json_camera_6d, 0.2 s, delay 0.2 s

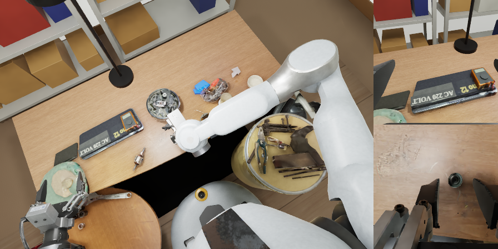R -35 40 870, -16 3 99, 82 -56 15, 36. L -357 149 575, -22 -81 54, 97 -23 5, 98. Camera 1049, -1 -29 -96
{"right": {"position": [-0.035, 0.040, 0.870], "rotation": [-0.552, -0.831, -0.069, 0.818, -0.555, 0.152], "gripper": 0.036}, "left": {"position": [-0.357, 0.149, 0.575], "rotation": [-0.087, -0.535, -0.840, 0.972, -0.231, 0.047], "gripper": 0.098}}

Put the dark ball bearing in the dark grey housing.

{"right": {"position": [-0.035, 0.048, 0.901], "rotation": [-0.551, -0.832, -0.066, 0.819, -0.554, 0.147], "gripper": 0.032}, "left": {"position": [-0.357, 0.149, 0.575], "rotation": [-0.087, -0.535, -0.840, 0.972, -0.231, 0.047], "gripper": 0.098}}
